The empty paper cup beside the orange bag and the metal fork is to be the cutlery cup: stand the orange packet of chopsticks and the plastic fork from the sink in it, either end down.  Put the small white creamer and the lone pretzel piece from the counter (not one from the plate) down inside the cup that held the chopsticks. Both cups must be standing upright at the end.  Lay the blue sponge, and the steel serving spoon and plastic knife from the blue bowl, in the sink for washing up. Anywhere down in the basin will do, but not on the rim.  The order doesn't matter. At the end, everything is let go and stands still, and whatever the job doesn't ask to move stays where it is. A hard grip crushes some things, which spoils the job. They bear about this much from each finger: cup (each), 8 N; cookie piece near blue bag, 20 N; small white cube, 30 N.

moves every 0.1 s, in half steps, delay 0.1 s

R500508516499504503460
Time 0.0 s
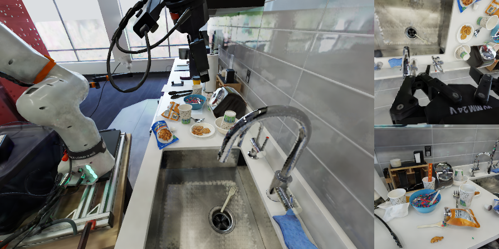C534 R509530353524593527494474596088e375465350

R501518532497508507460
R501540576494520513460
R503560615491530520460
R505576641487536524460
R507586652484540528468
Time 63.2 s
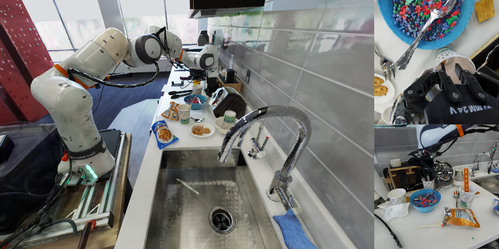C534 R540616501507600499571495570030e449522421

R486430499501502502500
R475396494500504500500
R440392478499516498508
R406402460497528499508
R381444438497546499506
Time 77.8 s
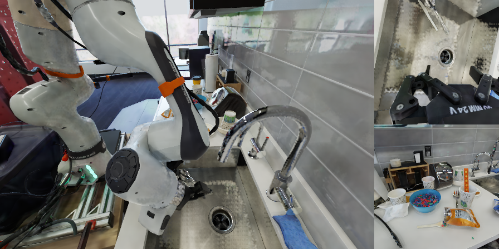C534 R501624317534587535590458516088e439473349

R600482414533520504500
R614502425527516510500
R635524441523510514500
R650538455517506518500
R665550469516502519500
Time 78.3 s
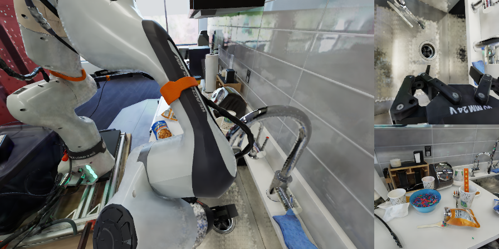C534 R519615304544578544588453496088e445478342

R674556475514500520500
R678558478511498519500
R679558477511498519500
R665556476511496519500
R652554477510496517500
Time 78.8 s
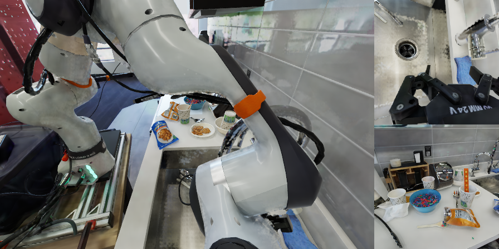C534 R550619301541577549590457492088e460494338

R616550480508496516500
R584546485506498515500
R549540492504498514500
R526532496504496514500
R513524502503496512500
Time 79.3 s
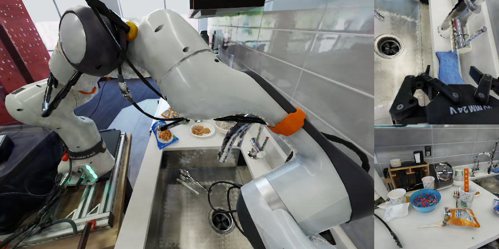C534 R568623298539577551591459491088e468510334

R505520504504496511500
R501518506504498511500
R500520507503498512500
R503518505502498511500
R505512504501498506500
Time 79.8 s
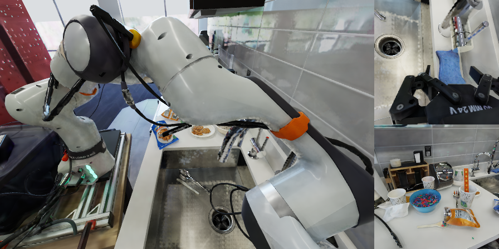C534 R568625298536577552592463491088e469513333

R505504501
R504498500
R501496497
R499494498
R497496499
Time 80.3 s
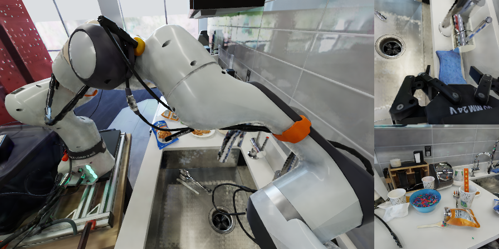C534 R569626298534578553593465491088e470516332

R496498500
R497498502
R497498502
R497498502
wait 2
R505514504503502501500
R512530509508504502500
R519548517508506502500
R530560524510506501500
R535556523506504499500
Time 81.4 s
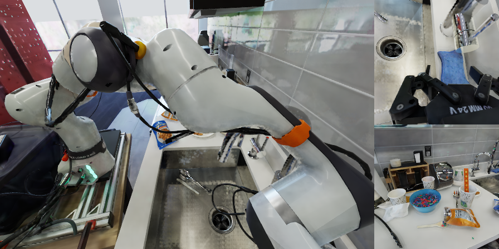C534 R569629300533577554594467490088e470517332

R537548520505504497500
R535534512502506496500
R534524506501506495500
R525514499500506496500
R519510496500506496500
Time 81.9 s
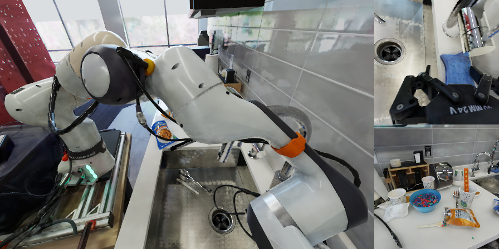C534 R571636304532576557594468490088e472523332

R504510495500506496500
R492510495500506496500
R483510494500506496500
R476508495500506496500
R479504496499506494500
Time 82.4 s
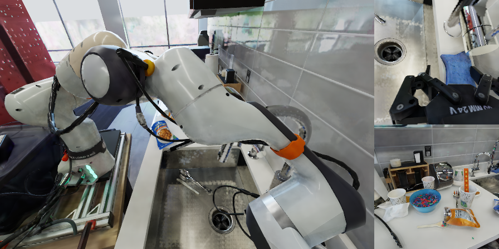C534 R570637304532576557594469489088e472523331

R485502498499504494500
R487492494497504495500
R489482490497504495500
R490470476492502495500
R493462460489498497500
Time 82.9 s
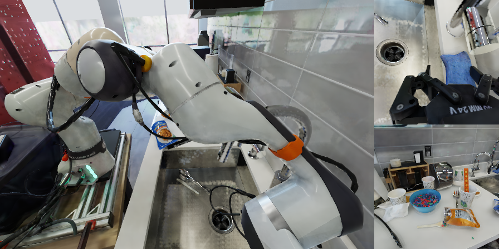C534 R567636303532576557594469488088e471520331

R495460445483494499500
R499462436481492500500
R503470447484492500500
R505480457487494501500
R505490476492496502500
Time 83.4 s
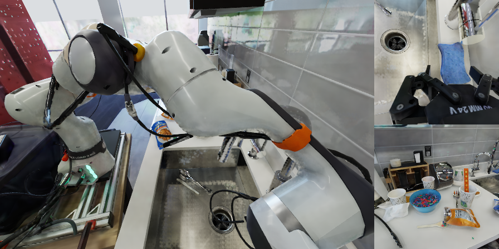C534 R567629294531580551594468494088e470518331

R504496488
R504500495
R505502497
R505502497
R505502497
R505502497
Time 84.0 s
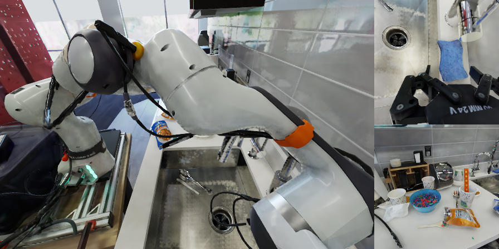C534 R567628292530582549595468496088e470518330

R502504496
R502506496
R501506497
R502504499
hold
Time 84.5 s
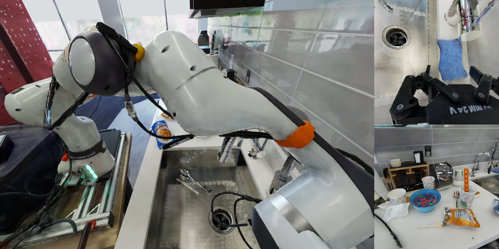C534 R567629291529582549595469496088e470518330

hold
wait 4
R508506509501498497500
R515514517500498496500
R523528526499498494500
R529542534499498494500
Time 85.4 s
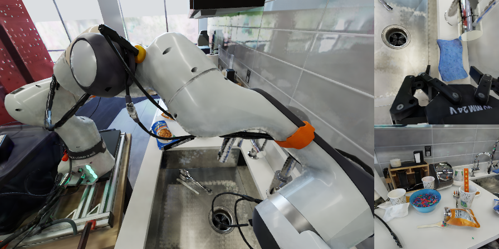C534 R568629292529582549595469496088e470519330

R533546532498500492500
R532546525498500492500
R529538518498502492500
R528530511498502492500
R522518506499502491500
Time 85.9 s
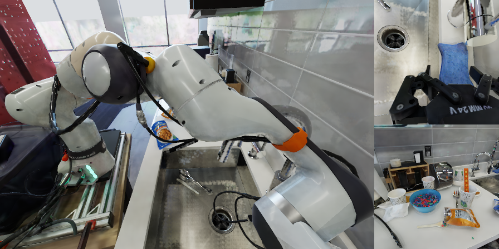C534 R570636298527582550595469498088e472523332

R515512502499504491500
R508508502499504491500
R503506501498504492500
R501506502499502494500
R501506502499502494500
R501506502499502494468
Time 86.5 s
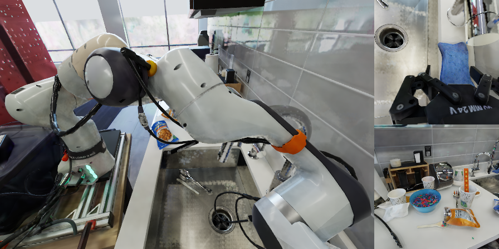C534 R571637298528582549595469498088e472524332

R501506502499502494468
R499506503499502494470
R494514506500502496480
R490520506500500496489
R491528505
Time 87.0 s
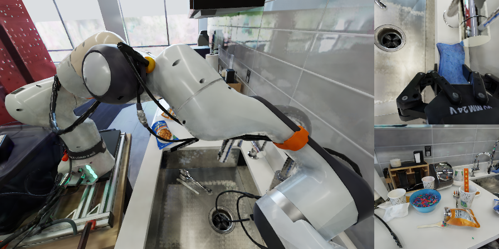C534 R572635297530582549594467498058e472523332

R491530505
R491530505
R492530507
R492530507
R492530507
R492530507
R492530507
R492530507
R492530507
R492530507
R492530507
R492530507
R494530506
R494530506
R494530506
R494530506
R494530506
R494530506
R494530506
R494530506
R490530506
R487530505
R478530506
R468530505
R459528506
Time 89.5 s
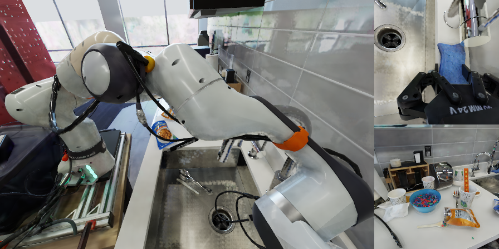C534 R572635298530581550594466498056e472523332

R449528505
R449526505
R450526506
R455524503
R460520503
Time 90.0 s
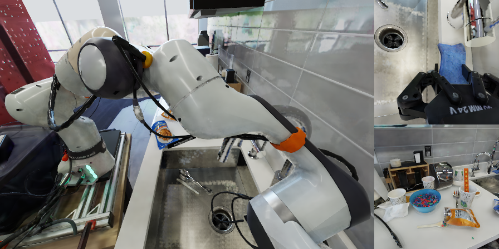C534 R569635297531581550594465497056e471520332

R456506493
R453490484
R450480479498500501532
R451468473498500501532
R459464478498498501529
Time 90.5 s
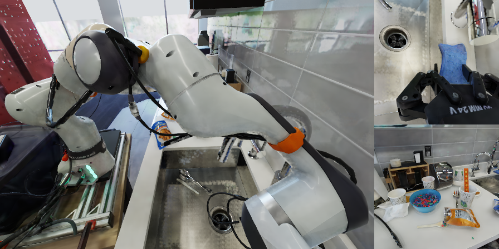C534 R565634295531581549594466496063e470517332

R467460485499498498520
R476462495501496497511
R479468501
R482474506
R482480506
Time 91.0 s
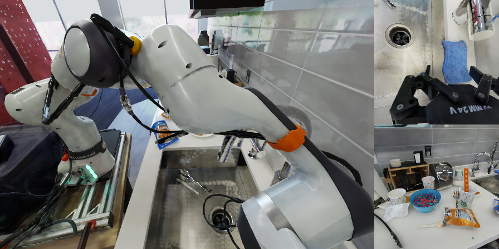C534 R562631291531582548594467496088e469514331

R484482508
R484482508
R485482506
R485482506
R487482505
R491486505
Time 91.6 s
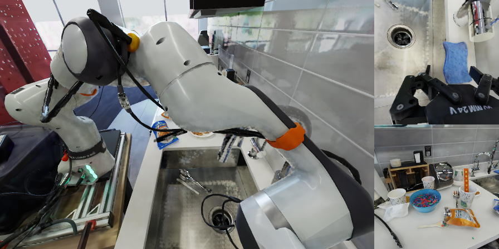C534 R561630292531582548594466497088e468513331

R495492503
hold
R501504502
R503506501
R504506500
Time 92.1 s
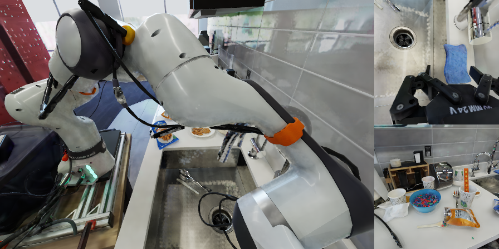C534 R559628292531581549594466497088e468511332

R506504499
R505504497
R504504495
R504504495
R504504495
R505504497
R505504497
R513504495497500502500
R519506493496500505500
R533512489495500508500
R545518489496502512500
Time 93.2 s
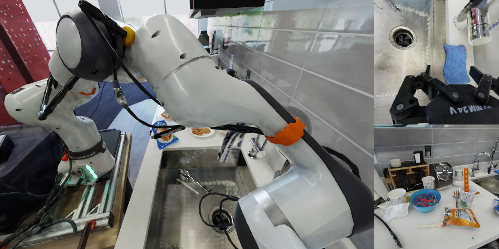C534 R560628292530582549594466499088e468512331

R548526495496504512500
R546530503497502511500
R540532509501502509500
R535532512501502506500
R528526511501502506500
